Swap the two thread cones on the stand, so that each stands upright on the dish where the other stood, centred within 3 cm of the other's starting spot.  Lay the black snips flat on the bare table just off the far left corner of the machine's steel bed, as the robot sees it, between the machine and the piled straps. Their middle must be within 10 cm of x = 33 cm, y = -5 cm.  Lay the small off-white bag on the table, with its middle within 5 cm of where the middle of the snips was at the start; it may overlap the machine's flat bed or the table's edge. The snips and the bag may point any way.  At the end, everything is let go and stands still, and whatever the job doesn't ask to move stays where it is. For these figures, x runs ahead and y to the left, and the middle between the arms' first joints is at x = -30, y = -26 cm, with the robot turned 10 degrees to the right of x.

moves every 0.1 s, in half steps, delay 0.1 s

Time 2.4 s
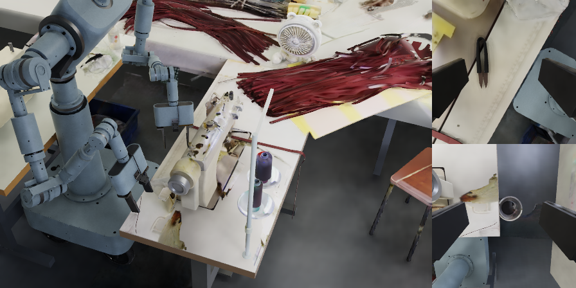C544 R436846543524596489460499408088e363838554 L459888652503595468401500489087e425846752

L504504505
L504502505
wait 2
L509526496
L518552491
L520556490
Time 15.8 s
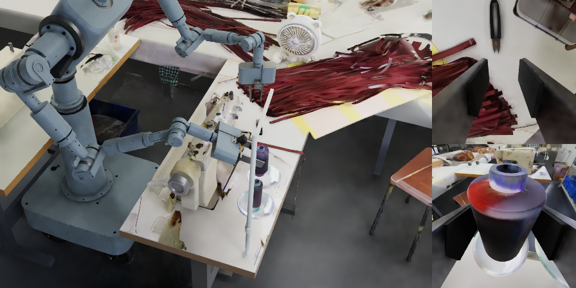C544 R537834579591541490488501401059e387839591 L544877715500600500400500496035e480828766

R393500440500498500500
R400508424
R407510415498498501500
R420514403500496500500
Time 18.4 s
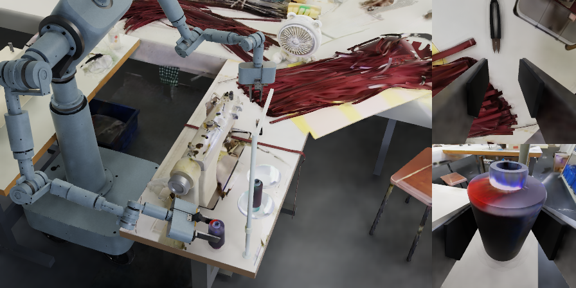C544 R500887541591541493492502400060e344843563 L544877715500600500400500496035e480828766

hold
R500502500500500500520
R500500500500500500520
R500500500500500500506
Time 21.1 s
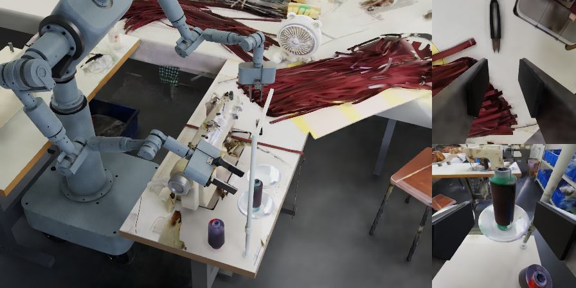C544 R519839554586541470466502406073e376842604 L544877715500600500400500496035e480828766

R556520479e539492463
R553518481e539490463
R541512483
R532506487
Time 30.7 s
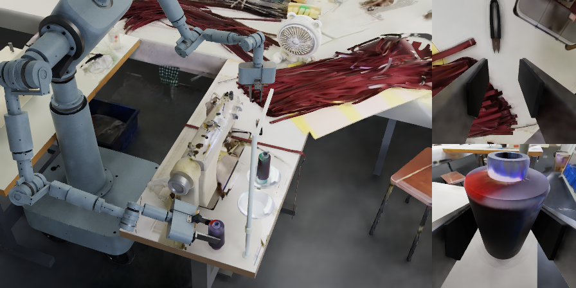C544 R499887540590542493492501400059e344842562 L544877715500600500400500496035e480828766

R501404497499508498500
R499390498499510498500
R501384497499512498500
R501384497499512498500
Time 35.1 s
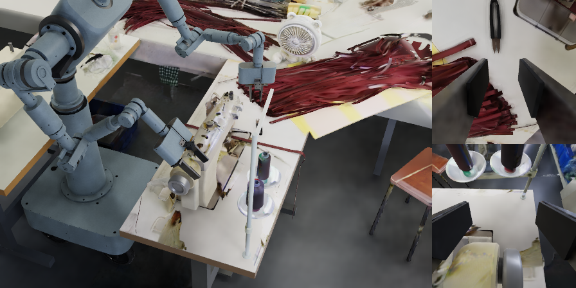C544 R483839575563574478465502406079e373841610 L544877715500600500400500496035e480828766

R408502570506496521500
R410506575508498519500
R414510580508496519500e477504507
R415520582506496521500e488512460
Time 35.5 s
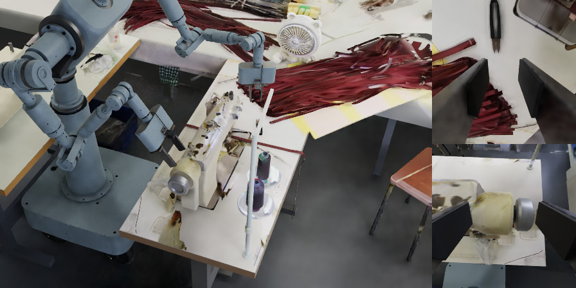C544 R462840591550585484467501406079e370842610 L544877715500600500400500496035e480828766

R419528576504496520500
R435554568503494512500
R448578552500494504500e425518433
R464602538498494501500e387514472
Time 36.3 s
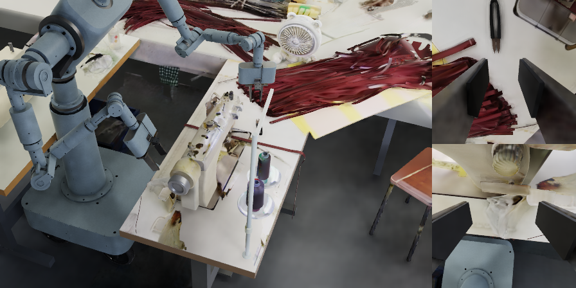C544 R445874614545589489473502404079e343847588 L544877715500600500400500496035e480828766

R493590509497498499500
R497548503
R494514500
hold
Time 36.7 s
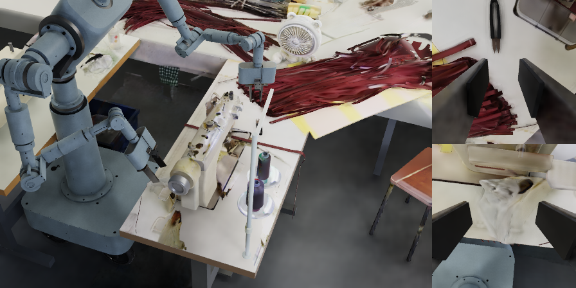C544 R443889615545588488474501403079e334846585 L544877715500600500400500496035e480828766

hold
hold
R516518491497504486465
R532536483494506474465
R525544481492504481483
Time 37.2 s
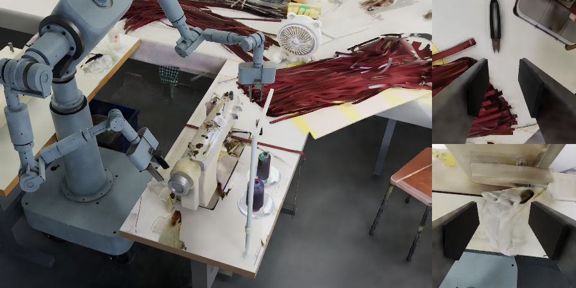C544 R448891614553583486472502404055e333846585 L544877715500600500400500496035e480828766

R526540483494504485500
R525536488497502493500
R520532490
R512526493
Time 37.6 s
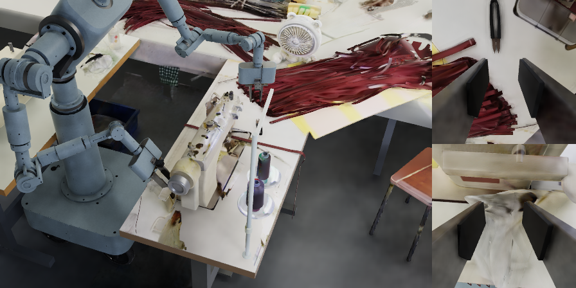C544 R452900611559578482470501405045e330845583 L544877715500600500400500496035e480828766

R507522497
R504512498
R499504498
hold
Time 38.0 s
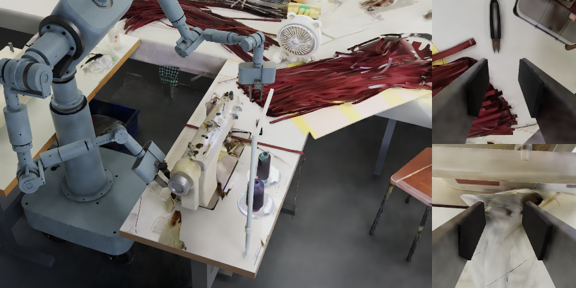C544 R455902611560578482470502405045e331845583 L544877715500600500400500496035e480828766

hold
R489502522
R480502541
R482502551
R488500555
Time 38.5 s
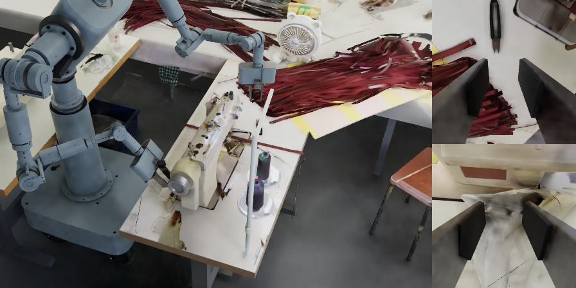C544 R453902615560578481470501405045e331845586 L544877715500600500400500496035e480828766

R507500571500502500500
R523502583500504500500
R533500592
R538500593503504501500
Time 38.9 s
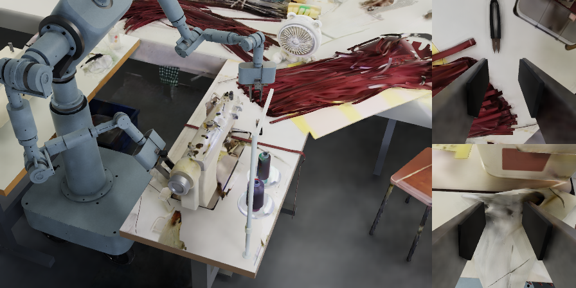C544 R456902630560577480468501405045e335846599 L544877715500600500400500496035e480828766

R542498582503506501500
R544498571500506500500
R543500558500508500500
R544498551500510500500
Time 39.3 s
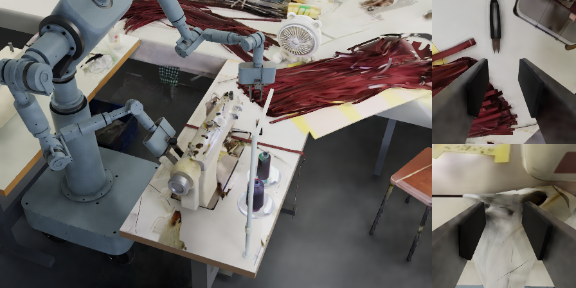C544 R464902647559578478463501407045e347844614 L544877715500600500400500496035e480828766

R547498548500512500500
R549498545500510500500e576484534
R528498525e549492508
R511498506
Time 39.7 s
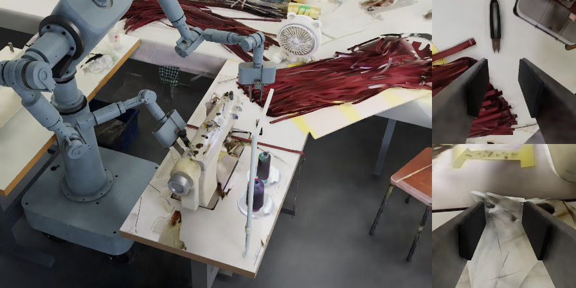C544 R473902656556578474455502410044e359841623 L544877715500600500400500496035e480828766

hold
hold
hold
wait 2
R507500495500512500500
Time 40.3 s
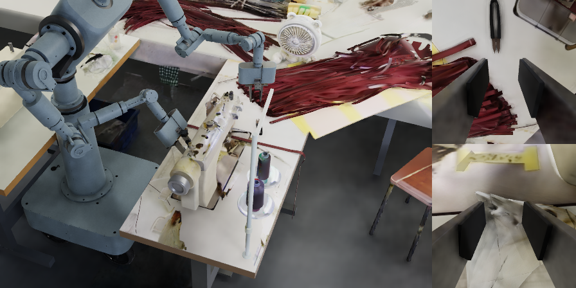C544 R474902657556578474456502410044e362841624 L544877715500600500400500496035e480828766

R516500491500524500500
R519500494500526500500
R519500494500526500500e554480521
R512500497500514500500e536490505
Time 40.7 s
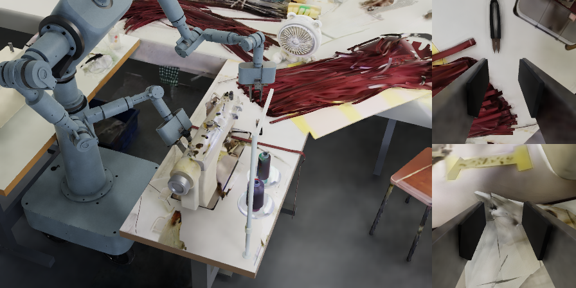C544 R476903656550579465441502419044e367838629 L544877715500600500400500496035e480828766

R507498497
hold
hold
hold
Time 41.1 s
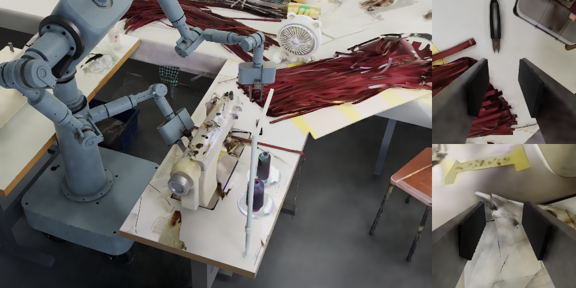C544 R476903656549579463438502422044e370837630 L544877715500600500400500496035e480828766

hold
hold
hold
hold
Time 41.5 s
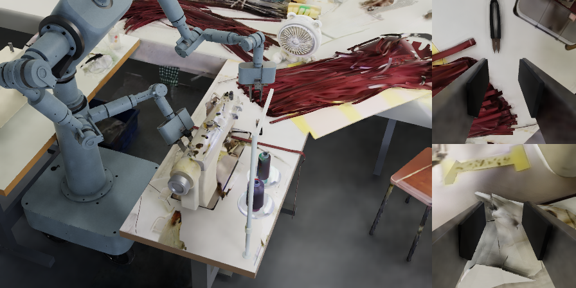C544 R476903656549579463438502422044e370837630 L544877715500600500400500496035e480828766

hold
hold
hold
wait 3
R491470495500500500506
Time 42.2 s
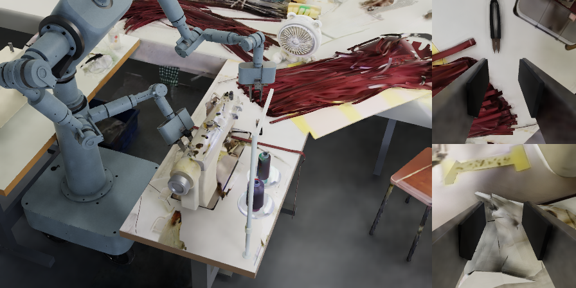C544 R476903656549579463438502422044e370837629 L544877715500600500400500496035e480828766

R482438492500500500506
R460442460
R439454430e447534433
R429462416e445534419
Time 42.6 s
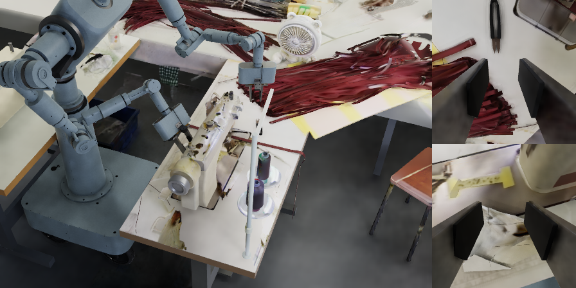C544 R471892649550579463438502422050e364840625 L544877715500600500400500496035e480828766

R434460417
R443468428
R450472440
R472486468
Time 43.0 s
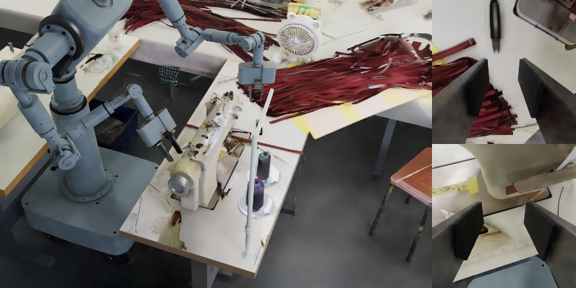C544 R458884632550578463438502421050e353845611 L544877715500600500400500496035e480828766

R494498491e501502487
Re508502493
hold
hold
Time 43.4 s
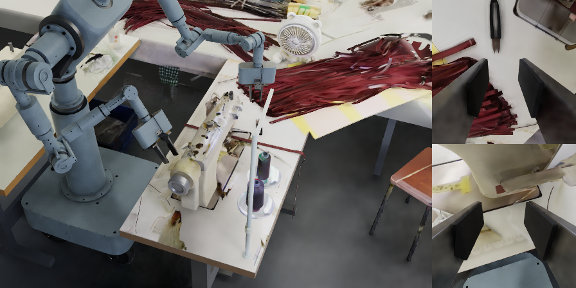C544 R455883630549579463438501421050e350846608 L544877715500600500400500496035e480828766

hold
hold
hold
hold
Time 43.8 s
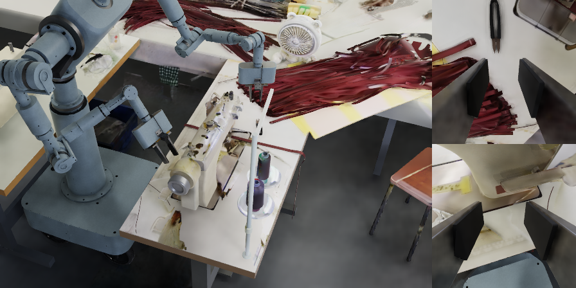C544 R455883630549579463438502421050e350846608 L544877715500600500400500496035e480828766

hold
hold
hold
hold
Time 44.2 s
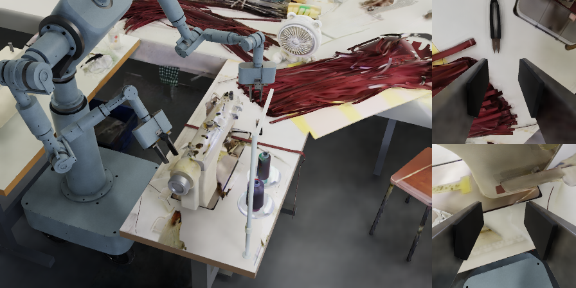C544 R455883630549579463438502421050e350846608 L544877715500600500400500496035e480828766

hold
hold
hold
hold
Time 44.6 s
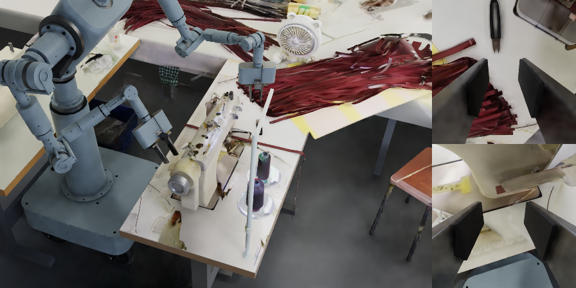C544 R455883630549579463438502421050e350846608 L544877715500600500400500496035e480828766

done
